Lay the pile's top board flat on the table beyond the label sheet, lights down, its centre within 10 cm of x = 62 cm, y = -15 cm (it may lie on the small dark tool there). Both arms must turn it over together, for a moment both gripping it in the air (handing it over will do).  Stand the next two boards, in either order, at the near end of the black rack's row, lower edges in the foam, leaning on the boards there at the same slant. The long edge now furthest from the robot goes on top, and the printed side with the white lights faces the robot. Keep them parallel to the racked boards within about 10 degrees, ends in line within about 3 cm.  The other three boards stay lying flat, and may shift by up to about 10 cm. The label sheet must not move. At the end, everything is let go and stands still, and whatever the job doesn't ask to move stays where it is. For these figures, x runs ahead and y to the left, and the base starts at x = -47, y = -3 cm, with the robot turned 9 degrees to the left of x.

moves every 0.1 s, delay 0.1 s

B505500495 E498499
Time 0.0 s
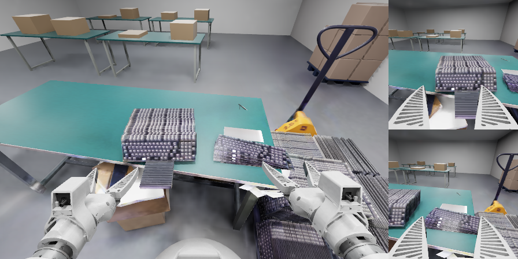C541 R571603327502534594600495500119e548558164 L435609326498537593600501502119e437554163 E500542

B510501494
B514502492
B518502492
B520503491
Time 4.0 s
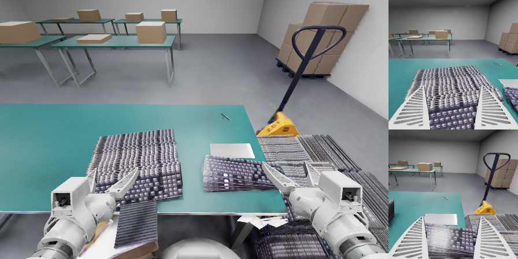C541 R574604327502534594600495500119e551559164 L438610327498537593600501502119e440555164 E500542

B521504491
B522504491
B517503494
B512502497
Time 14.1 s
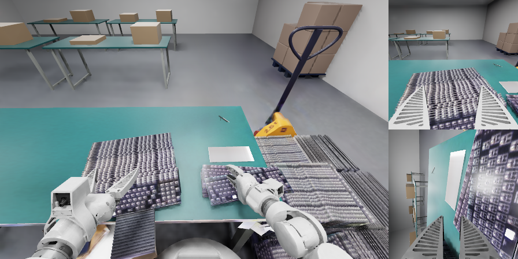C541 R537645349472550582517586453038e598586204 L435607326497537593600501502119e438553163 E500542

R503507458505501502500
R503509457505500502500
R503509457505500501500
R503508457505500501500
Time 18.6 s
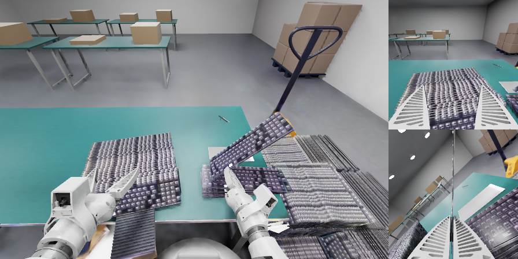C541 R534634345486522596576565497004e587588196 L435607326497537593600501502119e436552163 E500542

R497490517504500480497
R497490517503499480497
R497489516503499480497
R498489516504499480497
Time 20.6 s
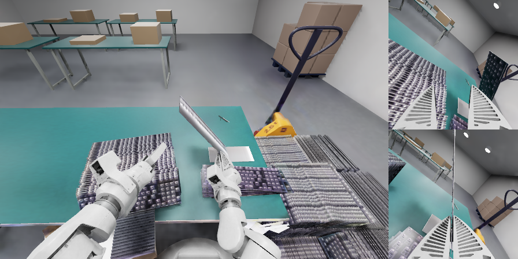C541 R529631363505521598575435510004e580600218 L465606346518535592575434510077e447581182 E500542

R502498507501498488497 L517498512500499489493e496511512
R501500506501497483497 L523498515499499485500
R502498505501498488497e503501510 L515499511499499490492e497510512
R504497506501498487497 L516498512499499489492e495510512
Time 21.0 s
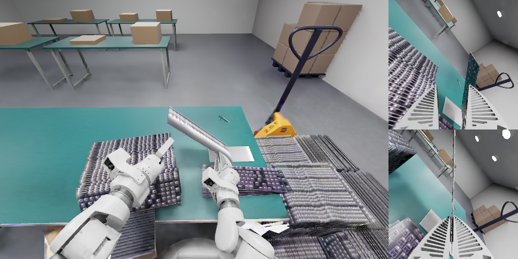C541 R528633364505521598561422513003e581600222 L472606350523533592561422512066e450586188 E500542

R502500505501497483497 L522498515499499485500
R503499506501499488497 L519502521500499490500
R504494507502500496497 L510505523500500497500e488516524
R501493505 L505505520e479515523
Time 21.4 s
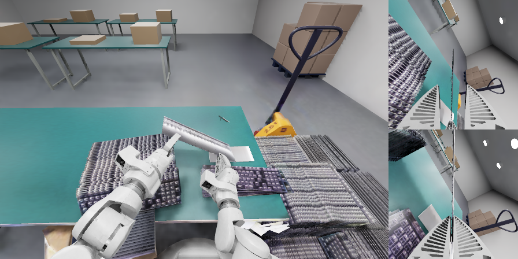C541 R529634364506521598548414516003e582601225 L479606357527530592549414514059e450591193 E500542

R500494504 L504503515
R501494503 L504502511
R501494503 L504502510
R501496503 L504502509e487505511
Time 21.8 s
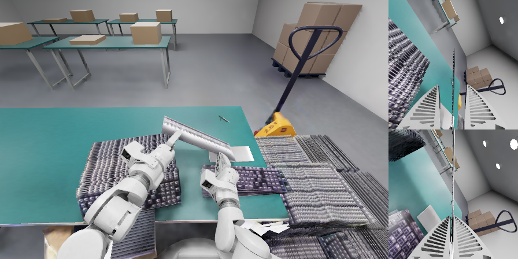C541 R529634365506520598548414515003e582601225 L481608363527530592549414514059e446595200 E500542

R500497502 L503502507e485504510
R500498501 L502503506
L503502505
L503502505
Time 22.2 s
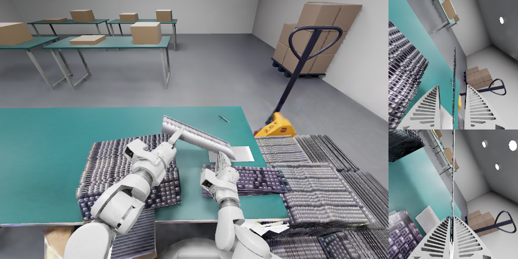C541 R529633365506520598548413515003e582601226 L481609365527530592549414513059e443596204 E500542

L503502505
L502502504
L500501502e493501504
Le492500502
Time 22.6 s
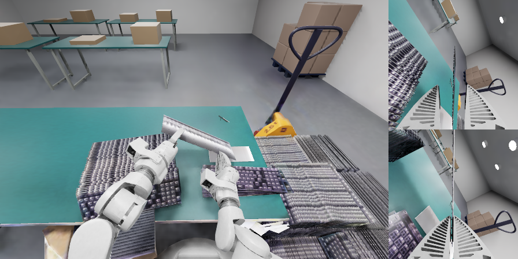C541 R529633365506519598548413514003e582601226 L482609367527530592549414513059e443597205 E500542

hold
hold
hold
hold
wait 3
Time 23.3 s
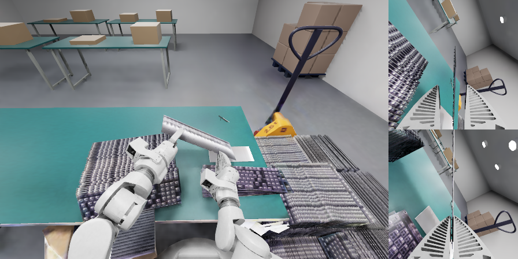C541 R529633365506519598548413514003e582601226 L482609367527530592549414513059e441597206 E500542

L500500500500499500460
L500500500500499500460
L499501500500500500460
L499501500500500500485
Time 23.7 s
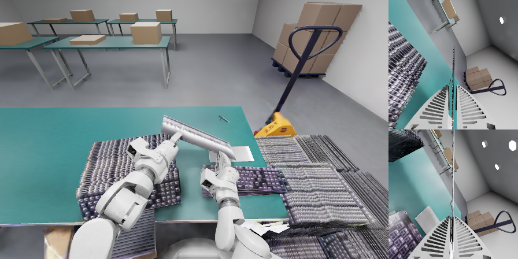C541 R529633365506519598548413514003e582601226 L483609367527529592549414513015e442597206 E500542

hold
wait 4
R500500500500500500537
R500500500500500500537
R500500500500500500526
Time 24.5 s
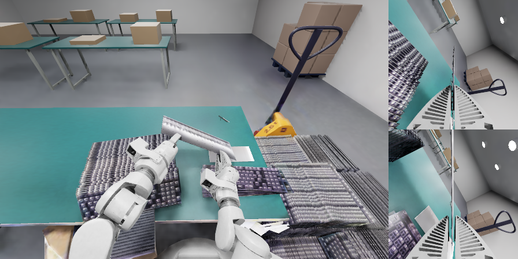C541 R529633365506519598548413514024e582601226 L482609367527530592549414514004e442597206 E500542

R500500500500500500505
hold
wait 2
R500498489500500501500 L505501514499499499496
R500496478500500502500 L510504528499498497496
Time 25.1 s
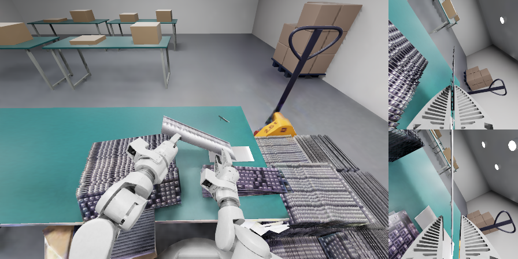C541 R529632365506519598548413514039e582601225 L483610368527530592549414514004e442598207 E500542

R500499470498500503500 L511504536499497496496
R499503479 L506501524499498498496
R501504491498500505500 L510501522499497496496e503507524
R502503498498501510500 L517505526498495494496e507507528
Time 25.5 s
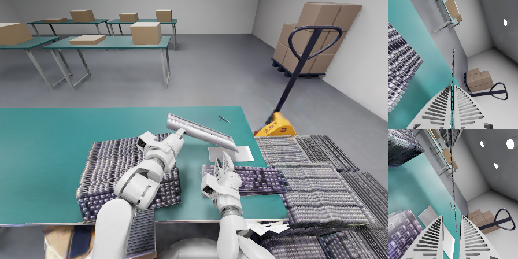C541 R529630358505520598551415514039e584599220 L487612378525531592545412517004e447602217 E500542

R503503499498501512500 L519507530497495493496
R501504497498500508500 L511503522498496496496
R503504497497500508500 L512505522499496495496
R505504499497501511500 L516510526498495494496e505503529
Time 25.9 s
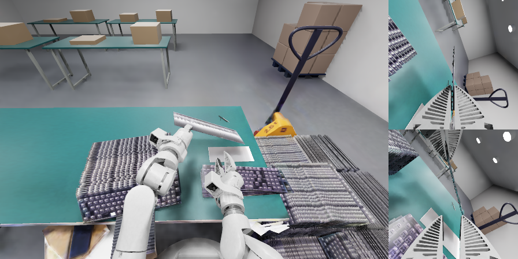C541 R530630359504522598562423515039e585598217 L494614387522532592537410522004e451603227 E500542

R504504499497501513500 L520511530498495493496e504503535
R502505497497500509500 L509507522499496495496
R503504497497500508500 L510509521498496494496
R505505497497501511500 L516512525498496493496e505499529
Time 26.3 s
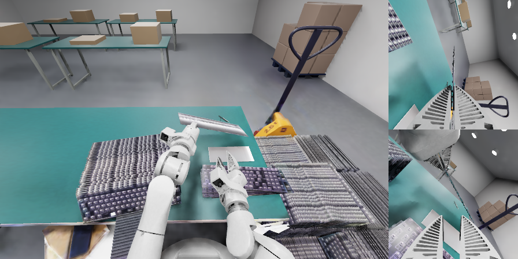C541 R532630359502524597573433516039e586597215 L500619396519533593528408527004e454604237 E500542

R506504497497501512500 L519514529498496492496e504498536
R503505496497501508500 L508509521499496496496
R505504496497501508500 L508511520499496495496
R507504497497501511500 L513516524499496493496e503495530
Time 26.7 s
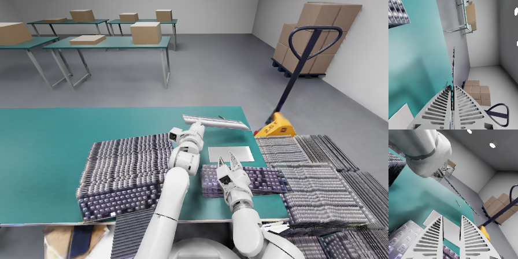C541 R534630359500527596581444516039e587596212 L506625405517534593519407531004e457603248 E500542

R508504496497501513500 L513521528498495492496e501493537
R504505495497501509500 L505513521499497496496
R505504495497501508500 L504514520499497495496
R508504496497501511500 L507520523499496492496
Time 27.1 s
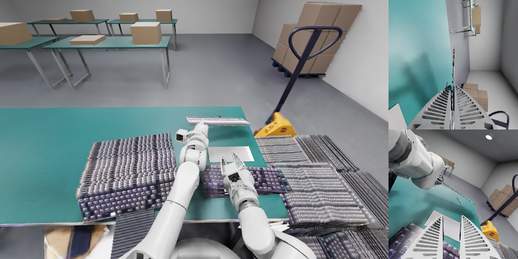C541 R537631359498530595588456516039e588594209 L510632413515534593509406533004e459601258 E500542

R510503495497502512500 L508526525498496491496e502488535
R506504495497501508500 L507515517499497494496e495491530
R506504495497501508500 L498517518500497496496
R509504495496502511500 L497525520499496494496
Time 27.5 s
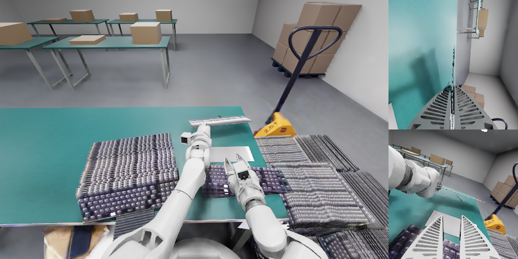C541 R541631359496532595593467515039e588593206 L514640419515535593499406535004e460598267 E500542

R511504494496502513500 L501531521498497492496
R507503494497501509500e506494494 L505517515499498494496
R510504493496502511500e507492492 L504514510
R517504493495503515500 L502518509e497484528
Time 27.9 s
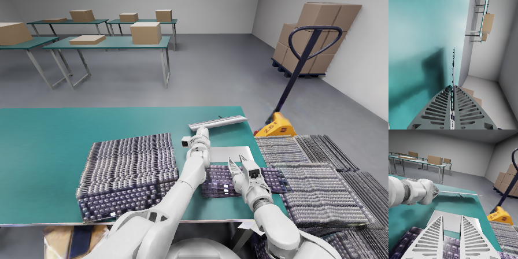C541 R545632358493535593598484513039e589590203 L514651426514535593489407536004e462593278 E500542

R521504491494504518500 L500517507e495484526
R520506490494505519500 L492509508
R520506490494505519500 L494503505500500501526
R521506490493505518500 L499501502500500500526
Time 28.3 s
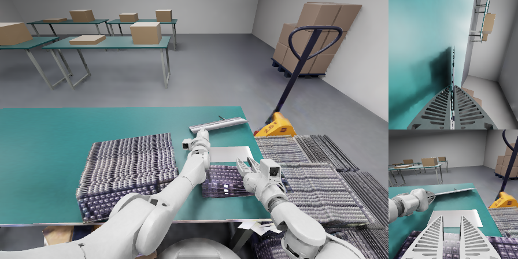C541 R554633356490539591599509507039e590587198 L514657428514535593489407536007e462588285 E500542

R520507491493505518500 L501501490500500500520
R518507491493506518500 L502502478
R517508492493506518500 L500498469
R515508494492506518500 L499492467e486522464
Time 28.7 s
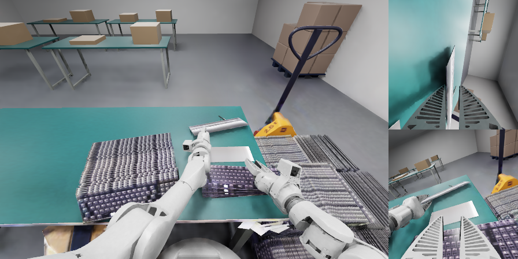C541 R562634354486544589594535498039e589586195 L515655424514534593489407536029e461592280 E500542

R511508496493505515500 L498481473499499500509e485516472
R507507498494505512500 L493475481499499500509
R506505500495505511500 L494471487500499500505
R504503504496505511500 L495471485500502500507
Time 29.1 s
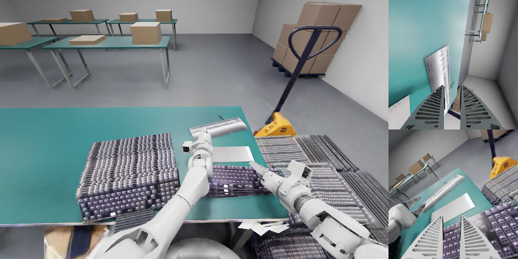C541 R566637352483549586584552487039e587587195 L516646414514534593489407536036e456598269 E500542

R502503505495505512500e499506509 L493470483501504500507
R501502506495505512500e500506510 L491470483501505501505
R499502508496505510500 L489475479502509502505
R495503510496505510500 L485477476503512502500
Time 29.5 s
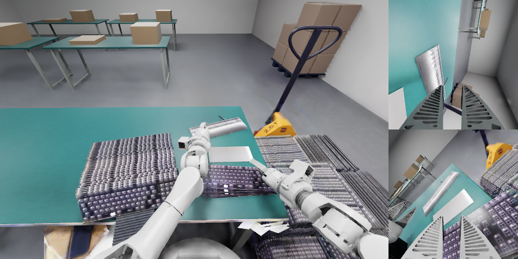C541 R567639354481551584573564477039e586590198 L513633408519533592491407535042e448601261 E500542

R492503511495505512500 L481482474503512503500
R487502513495505512517 L482482473503513503500
R485502515495505511517 L483482473503513503500
R483502516495505511510 L483481472503513503500
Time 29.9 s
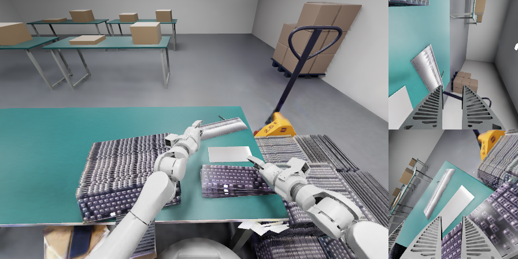C541 R564641358480555581561572467050e582594204 L507624399534529590499405531044e430601253 E500542

R489500511498503507500 L491491482501509502500
R485499514498504508524 L491492480502510503506
R477503518495506511523 L489487474503513502506e466485482
R476500521495506511513 L487486473503513503500e467484482
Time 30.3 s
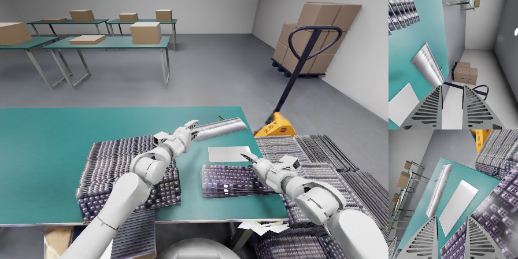C541 R559643362478556580552576461065e578598210 L503619392544527586505404528047e418598248 E500542

R475498523496506510525 L495494472502513503500
R472500524496506510523 L498498472503513503500
R471500524496506510513 L498501473503512503500
R481498517497504507500 L499503481502508502500
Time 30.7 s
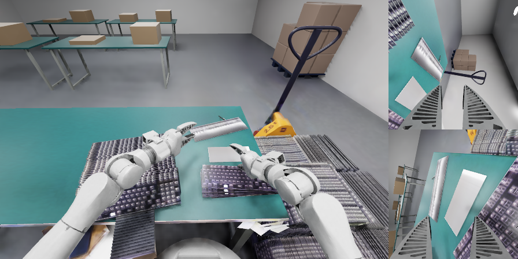C541 R549644370477559577538579451098e568602220 L499614383558524578512403521049e405591242 E500542

R485498514498503506521e493503515 L499503485501507501500
R484500513498503505520e494502514 L498502486501507501500
R485500512498503505512 L497503487501506502500
R488499510499502504500 L499503488501505501500
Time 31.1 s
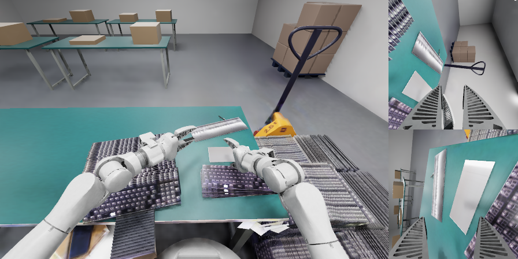C541 R542645376476560576528579446117e563604227 L499614376566523572516403516049e399586241 E500542

R490500508499502503500 L499502491500504501500
R491501506499501502500 L498502493500503501500
R494500505499501502500 L498501494500503501500
R495500504 L499501495
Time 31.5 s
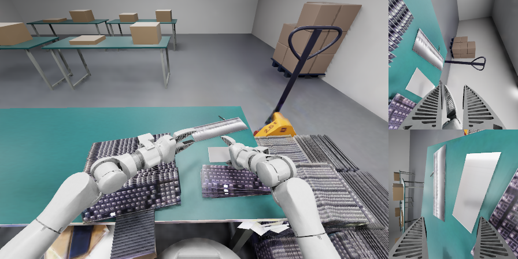C541 R538645379475561576524579444119e560604231 L498615372570523568518403514049e396583240 E500542

R494500504499501502500 L499501496500502500500
R494501504 L499500495501502500500
R494500504499501502500e503500504 L498501496
R496500502e505500503 L499501497500502501500
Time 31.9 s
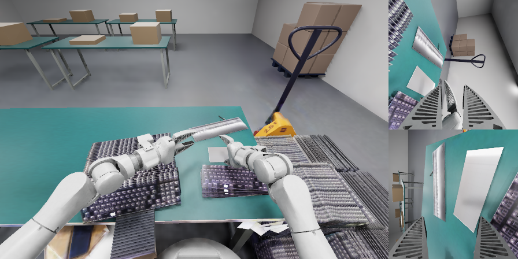C541 R536645381475561575521579443119e558604233 L498615370571522566518403513049e395582240 E500542

L499501498
hold
R498500499
R498500499
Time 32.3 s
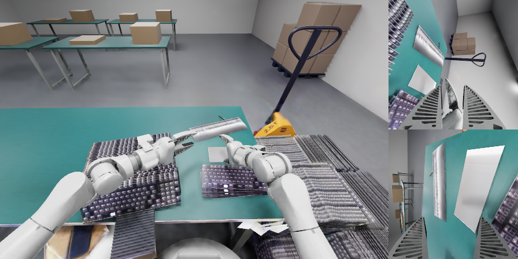C541 R535645381475561575521579443119e559604233 L498615370572523565520403513049e395582240 E500542

hold
hold
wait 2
R499503501 L498500485502507501500
R499505502 L497500470504514502500
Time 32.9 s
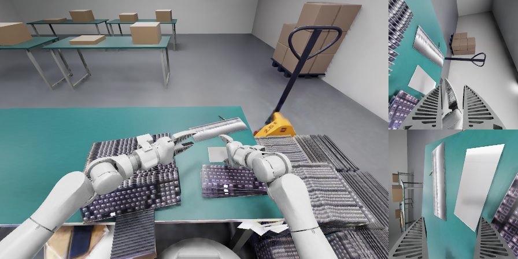C541 R535646381475561575520579442119e559604233 L498614369573523564520403512049e394581241 E500542

R499504502 L497503475503511502500
R500509502 L498505473502512502500
R500515501 L498503466504516503500
R501513500 L497503476503512503500
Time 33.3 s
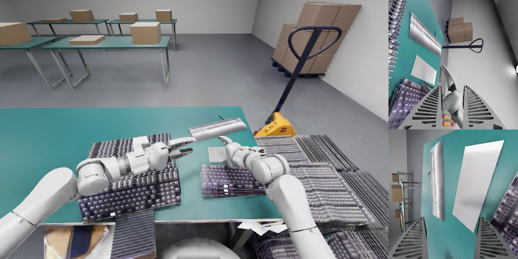C541 R534649382474561575520579442119e559604233 L498614357584521551523403503049e389574242 E500542

R501506498 L497502476503512503500
R501503496 L498502468505515503500
R501502496e507500496 L498503475503511502500
R501502488e508499488 L499502490501504501500
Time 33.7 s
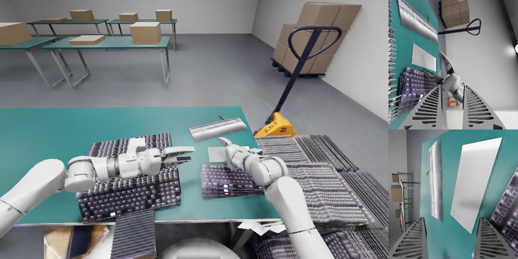C541 R534651381475561575520579442119e560604232 L497615347591522536526404493049e385568246 E500542

R502502481 L500502498
R501503476 L501502499
R502504475
R504505474
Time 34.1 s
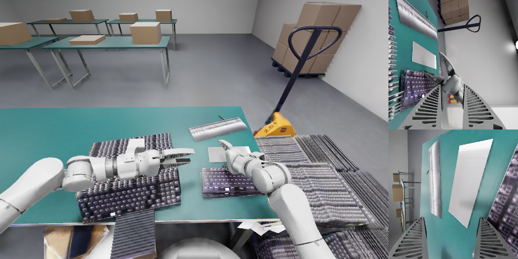C541 R534650375474560576520580443119e562604227 L496615346591522534526404492049e385567246 E500542

R505506474
R506506475
R506507474
R506499483e508496485
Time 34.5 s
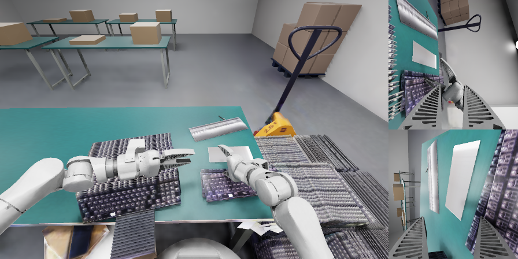C541 R533649368474560576520580444118e562602219 L496615345591522534526404492049e385567246 E500542

R506492491e509498494
R503493482502500500460
R501499469505500502460
R503507459505500502460
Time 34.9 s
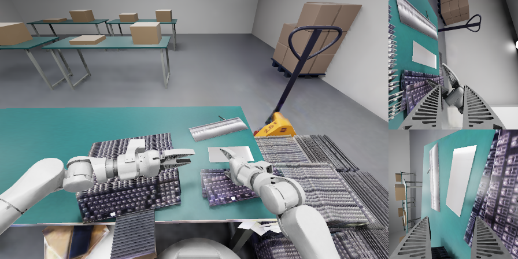C541 R534646361473558577519582445088e565600211 L496615345591522534526404492049e385568246 E500542

R506508458505501501465
R505508457505501501473
R505509457505500501494
R506508458505500501500
